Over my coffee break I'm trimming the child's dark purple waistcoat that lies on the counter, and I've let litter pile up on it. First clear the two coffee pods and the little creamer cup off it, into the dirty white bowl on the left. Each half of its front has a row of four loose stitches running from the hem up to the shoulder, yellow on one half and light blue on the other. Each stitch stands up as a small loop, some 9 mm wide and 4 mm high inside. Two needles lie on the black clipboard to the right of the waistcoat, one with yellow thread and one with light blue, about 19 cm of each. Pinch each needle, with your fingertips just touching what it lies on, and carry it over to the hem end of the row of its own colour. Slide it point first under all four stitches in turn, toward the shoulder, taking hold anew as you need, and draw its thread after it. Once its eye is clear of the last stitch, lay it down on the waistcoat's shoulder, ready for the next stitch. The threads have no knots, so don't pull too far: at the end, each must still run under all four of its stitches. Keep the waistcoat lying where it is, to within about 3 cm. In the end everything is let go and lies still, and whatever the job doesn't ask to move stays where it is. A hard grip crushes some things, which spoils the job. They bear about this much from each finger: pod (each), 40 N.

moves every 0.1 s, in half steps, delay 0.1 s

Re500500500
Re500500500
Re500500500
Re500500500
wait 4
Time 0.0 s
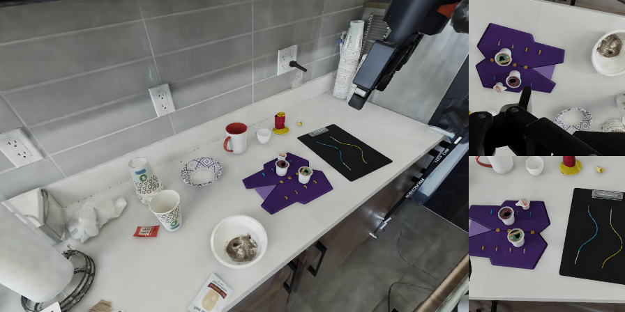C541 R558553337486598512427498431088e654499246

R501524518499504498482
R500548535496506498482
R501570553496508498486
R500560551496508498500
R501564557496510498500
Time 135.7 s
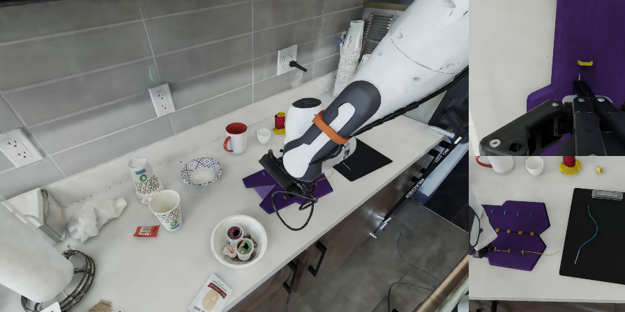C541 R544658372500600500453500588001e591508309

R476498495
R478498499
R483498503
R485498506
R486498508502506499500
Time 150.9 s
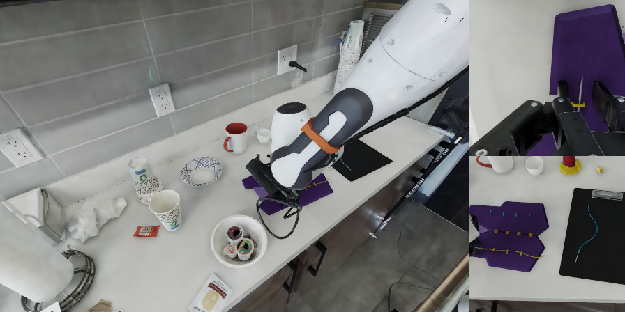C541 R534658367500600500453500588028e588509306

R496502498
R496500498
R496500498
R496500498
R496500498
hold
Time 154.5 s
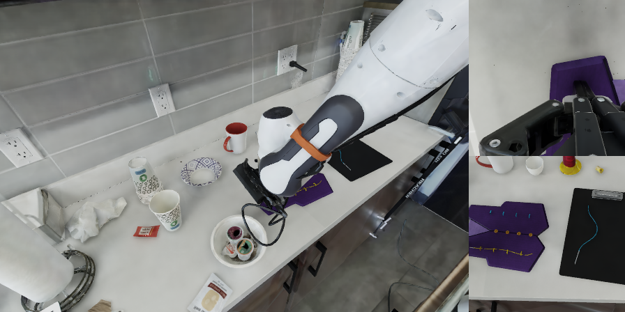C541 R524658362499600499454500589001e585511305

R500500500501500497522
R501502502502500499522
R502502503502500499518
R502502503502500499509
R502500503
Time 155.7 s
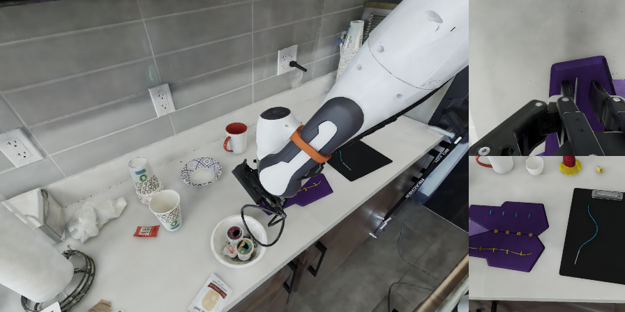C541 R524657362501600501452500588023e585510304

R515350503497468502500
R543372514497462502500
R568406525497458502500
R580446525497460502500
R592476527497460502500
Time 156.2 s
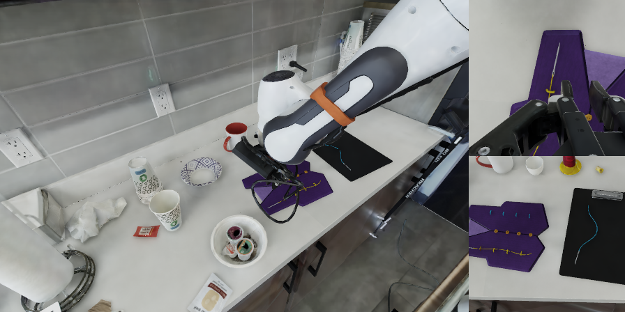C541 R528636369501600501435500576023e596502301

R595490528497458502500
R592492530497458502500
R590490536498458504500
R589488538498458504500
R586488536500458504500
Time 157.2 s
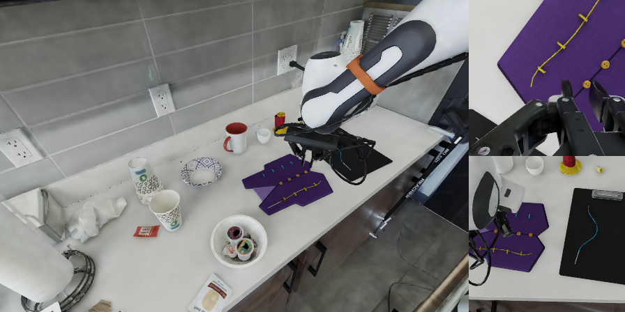C541 R558635386503600499409503542023e607499305

R582490538501458506500
R580490539501458506500
R580490539501458506500
R576490539500458507500
R575490542500458507500
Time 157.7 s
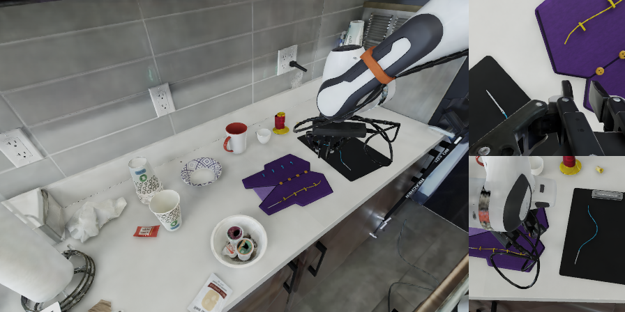C541 R576635396503600499402503518023e611499309

R576490546500458507500
R571490547500460507500
R570494549500460507500
R568498549499460505500
R562502547499462505500
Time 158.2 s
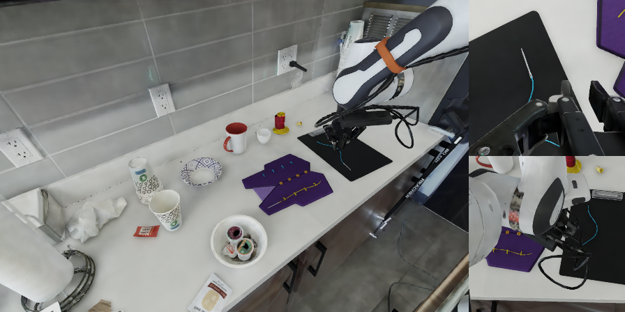C541 R590633404502600500400502497023e614499311

R546504536499470505500
R529518527499474505500
R517528518498478504500
R508534514498480504500
R505534513499482505500
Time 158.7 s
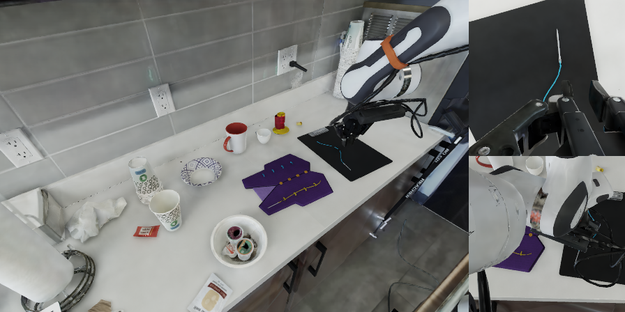C541 R600636410503600500402503480023e615501315

R502530515501486506500
R500524516501488506500
R500520516501488506500
R499520514502488508500
R500520516502488508500
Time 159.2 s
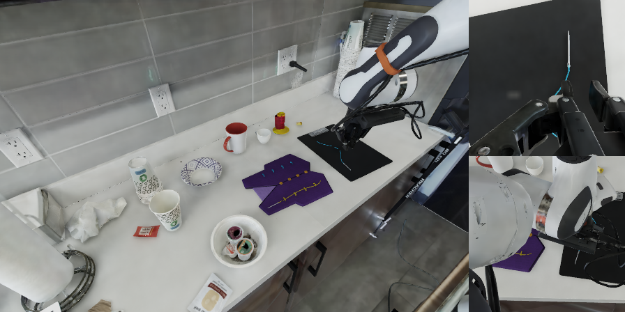C541 R601640410503600499403503475023e614503318

R499516514502490508500
R495512512504492507500
R491506512504494507500
R489504509504494507500
R489502509502496508500
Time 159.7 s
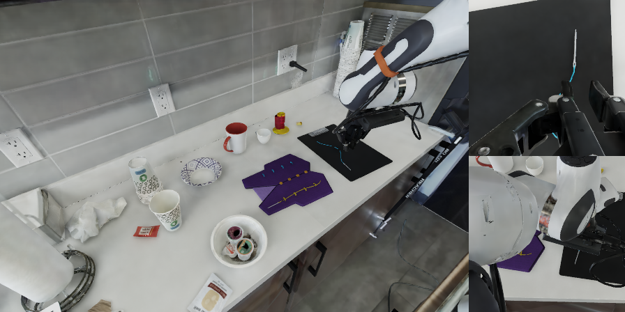C541 R603642411503600499404503472023e614504320

R491502508502496508500
R494502506503496505500
R498502504
hold
hold
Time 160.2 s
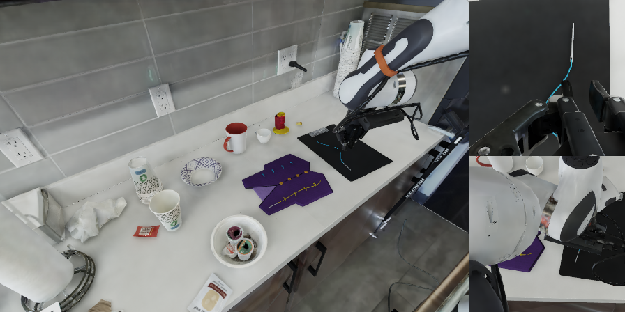C541 R601642413500600500405500470023e614505320

hold
hold
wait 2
R502522492
R503540489
R502552487
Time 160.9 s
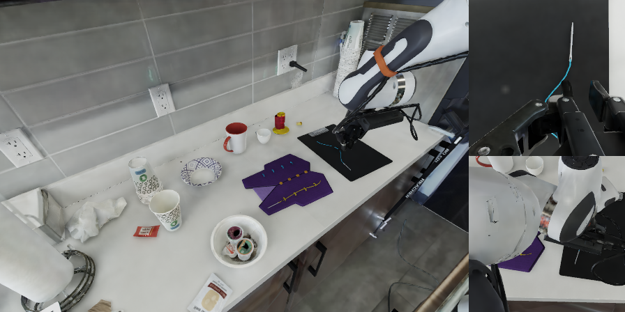C541 R601643412500600500405500470023e614505321

R503546489
R500540493
R500532496
R501526497
R501518497
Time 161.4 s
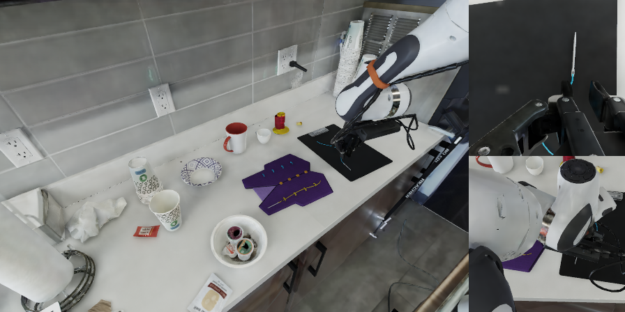C541 R601651411500600500405500470023e612508324

R502516499
R500516500
R500518500
R500520500
R500516500
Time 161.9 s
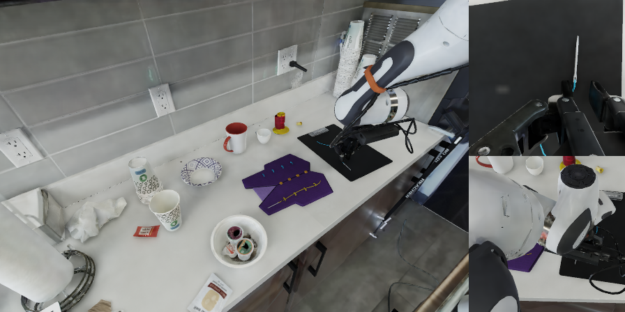C541 R601655410500600500405500470023e612509326

R500512500
R499506503
hold
hold
hold
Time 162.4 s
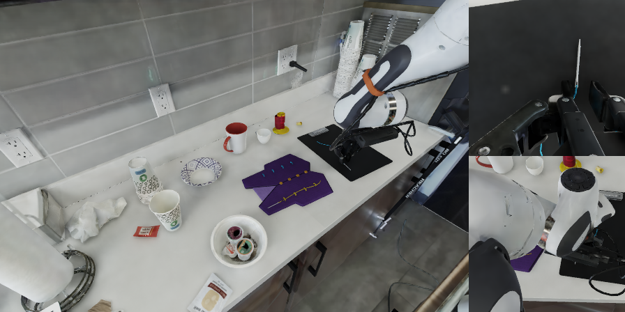C541 R602656410500600500405500470023e611510327

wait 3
R498504501
R500512500
R500512500
R500516500
R501516502
R501512502
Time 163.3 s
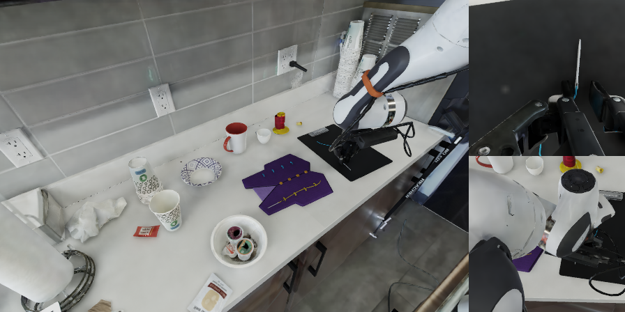C541 R601658410500600500405500470023e611511328

R501508502
R501504502
hold
R501504502
R500506500
R500506500
R500506500
R500506500
R500506500
R500506500
R500506500
R500506500
R500506500
R500506500
R500506500
R500506500
R500506500
R500506500
R500502500
R500500500
R500500500499500498478
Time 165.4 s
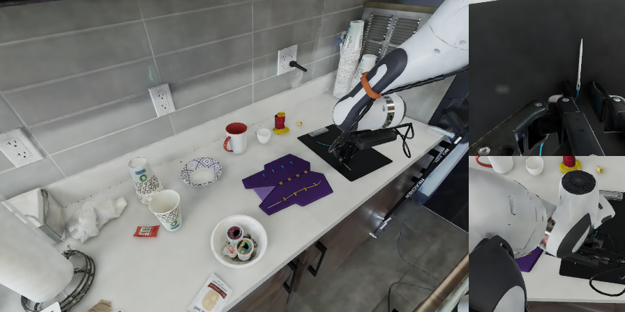C541 R601659411500600500405500470023e611512328

R500500500499500498478
R502502499499500498482
R505502497499502498492
R506498494
R506498494
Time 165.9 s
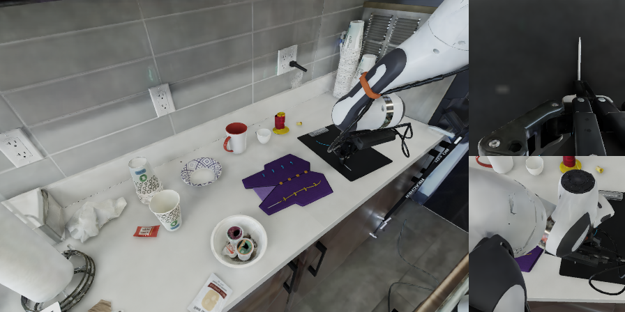C541 R601659411500600501405500469002e611512329

R506498494
R506498494
R506498494
R506498494
R506498494
R506498494
R506498494
R506498494
R504498495
R504498495
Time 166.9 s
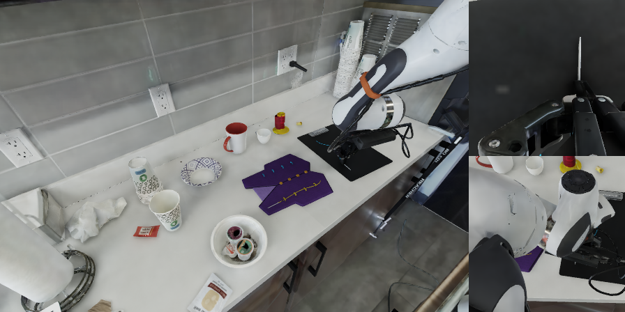C541 R601659411500600501405500470002e611512329

R501498495
R501498495
R501498495
R500498496
R500498496
R500498496
R500498496
R500498496
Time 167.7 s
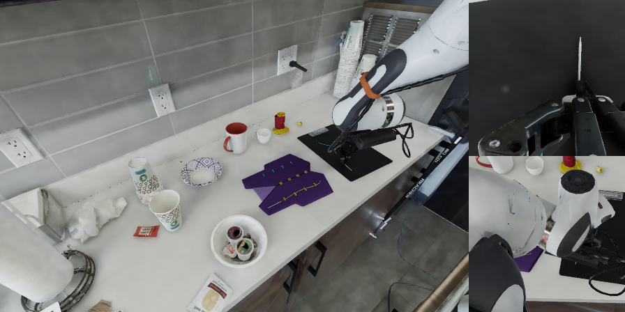C541 R601659411501600501405501470002e611511328

R500498496
R500464496498514501499
R498430497498532501499
R489412504501544502499
R476402514504550502499
R461418520505552504499
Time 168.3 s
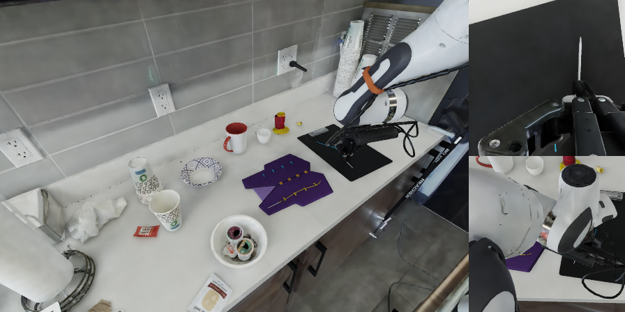C541 R602652410502600498401502488002e610509325

R454438524504552502499
R445464532504552502499
R439480542503554501499
R434492550503554501499
R431502556503554501499
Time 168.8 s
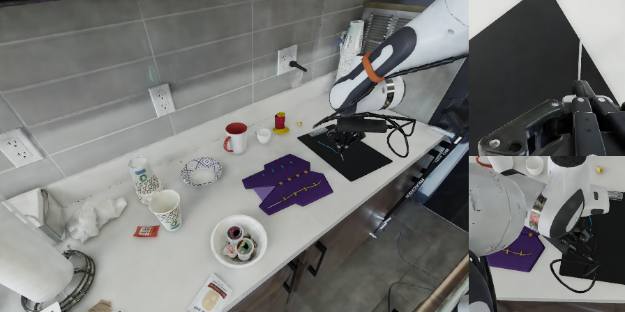C541 R594645412501600498402502522001e608507321

R429510560504554502499
R425514562504556502499
R425514562504556502499
R423514563504556502499
R422518557502556503499
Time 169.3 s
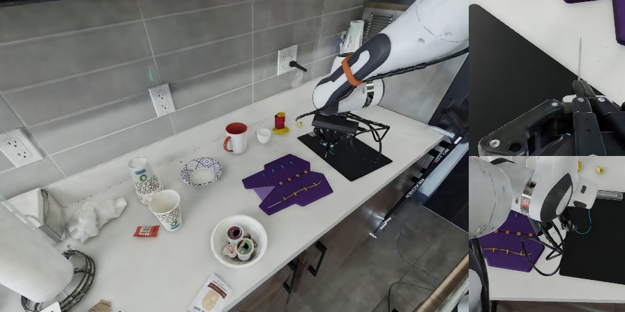C541 R583647417502600499416502554001e602512324

R421522551502554503499
R424528537502552503499
R430530527502548503499
R438528520502540503499
R446522515503532505499
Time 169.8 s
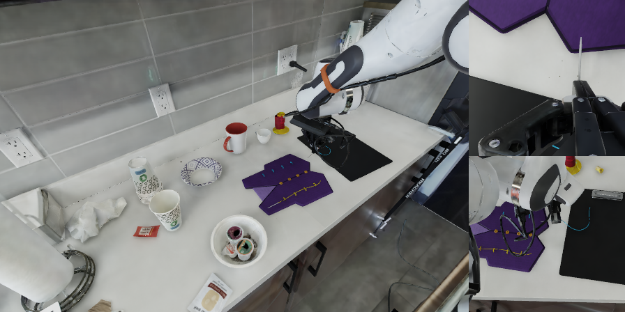C541 R573652419502600498437503578001e595518326

R453518515503526505499
R459512517505522504499
R463510519505518504499
R464508518506516506499
R464510518506514506499
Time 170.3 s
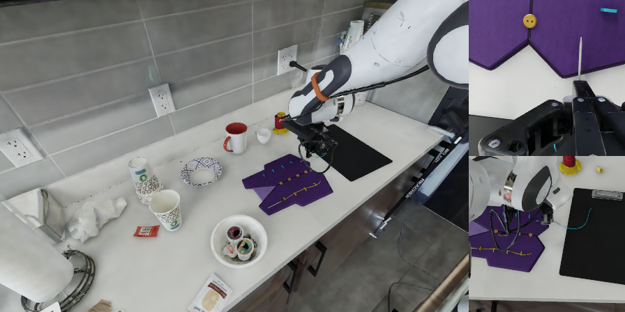C541 R569655417503600497448504585001e591521326

R465510520506514506499
R466508522506512506499
R470506524506508506499
R474502527506504506499
R477500527506502506499
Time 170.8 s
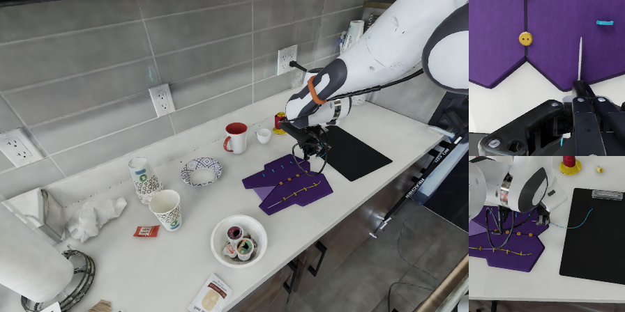C541 R567657416503600497453504588001e590522326

R477498527506502506499
R477498527506502506499
R479500524506502506499
R487502517
R493504508
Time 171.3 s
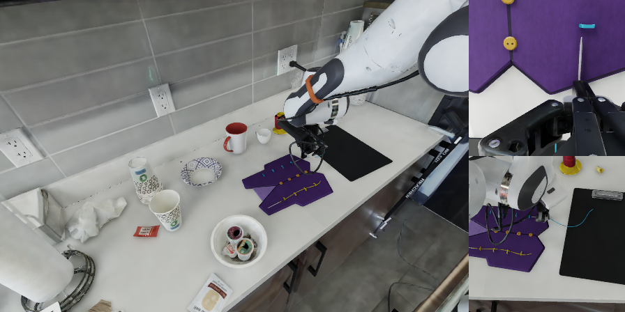C541 R564656419500600499455501589001e589523326

hold
hold
hold
R501496497
R501496497
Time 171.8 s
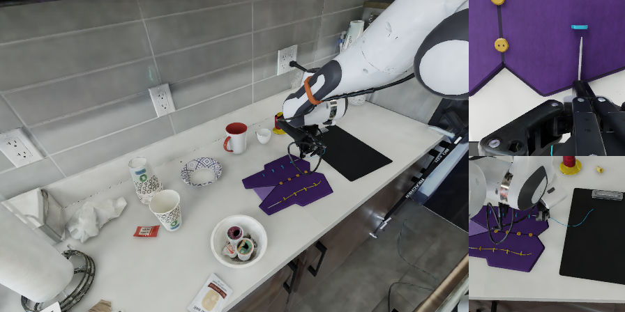C541 R564657420500600500455500589001e588523327

R501496497
R501496497
R501496497
R501496497
R501496497
R501502497
R501506497500502500499
R501510497
R501512497
R501512497500502500514
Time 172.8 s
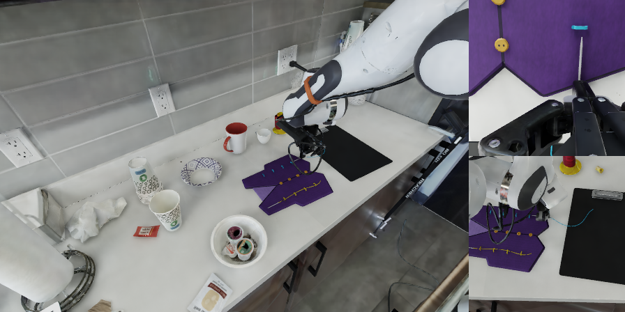C541 R564657420500600500454500589001e588524327

R502514496500502500505
R502514496
R502514496499502498494
R502512496
R501512497
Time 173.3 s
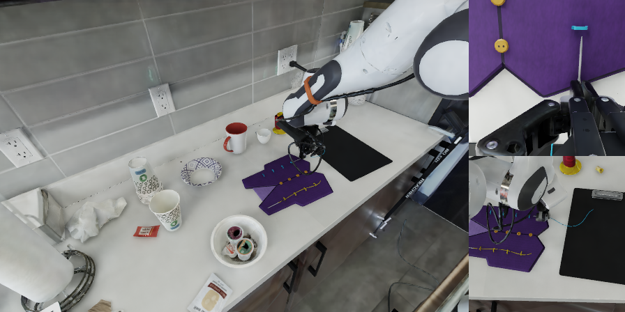C541 R564658420500600500455500589006e588524327

R501510497
R499508498
R500506500
R500506500
R500506500
R500506500
R500506500
R500506500
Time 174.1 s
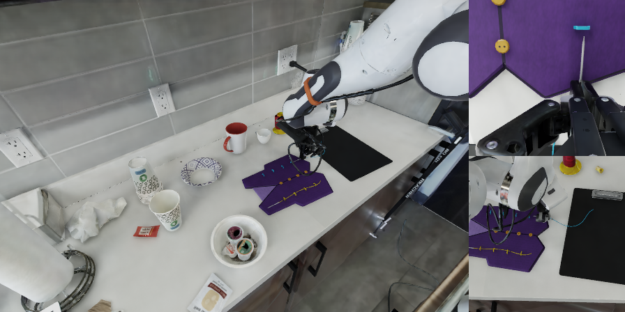C541 R564658420500600500455500589006e588524327

R500506500
R500506500
R500506500
R500500500
R500496500
R500496500
R500496500
R500496500
R500496500
R500496500
R500496500
R500496500
R500496500
R500496500
R500496500
R500496500
R500496500
R500496500
R500498500
R500502500
hold
R500500500
R499500498500498500494
R499500498500498500494
R499498498
R501496497
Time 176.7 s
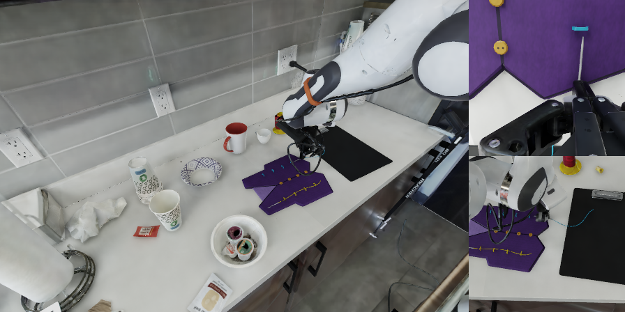C541 R564658420500600500455500590001e588524327

R497496495
R492496493
R487496489
R483498487
R483498487
R486498487
R488498488
R488498488
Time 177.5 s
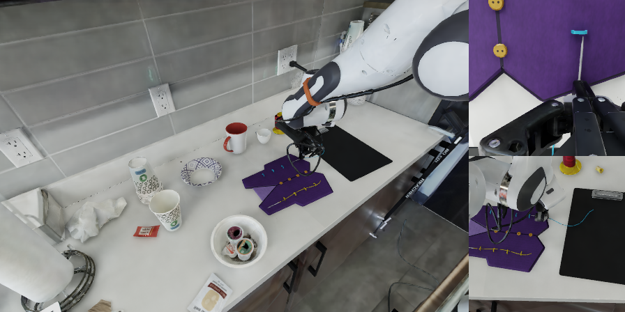C541 R563658420500600500455500589001e588524327

R488498488
R488498488
R488498488
R488498488
R488498488
R488498488
R488498488
R488498488
R488498488
R494492494500500500527
R500488500500500500527
R500484500500500500524
R502480499499502498514
R503482498499502498505
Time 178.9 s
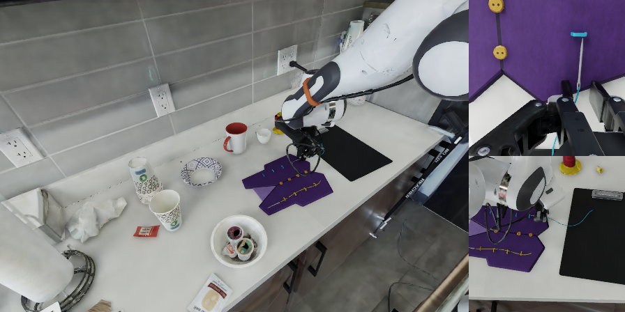C541 R562658420500600500455500589028e588524327

R506482494
R506486494
R506490494
R506490494
R506490494
R506490494
R506490494
R506490494
R506490494
R506490494
R506490494
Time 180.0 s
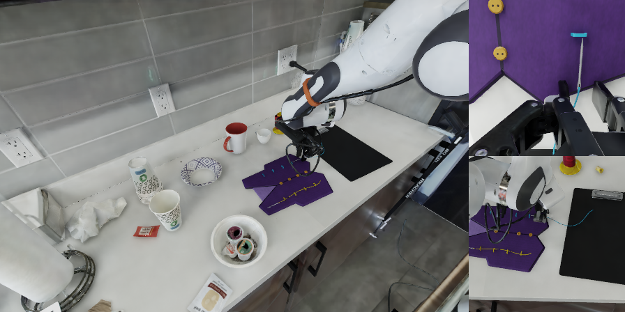C541 R563658419500600500456500590028e588524326

R504490495
R502490496
R500490500
R497492502
R497494502
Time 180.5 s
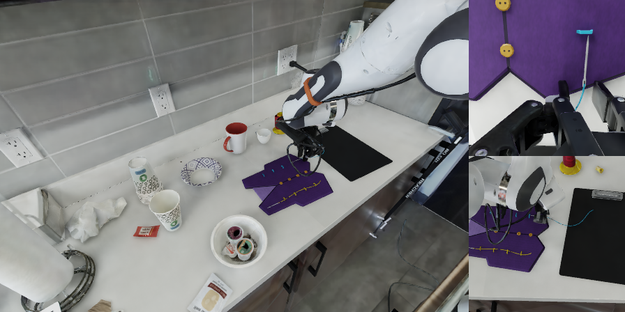C541 R563657419501600499456501590028e588523326

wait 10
R501506502
R501508502
R501510502
R499512503
R499512503
R498512504
R498510504
R498510504
R498508504
R498508504
R496508505
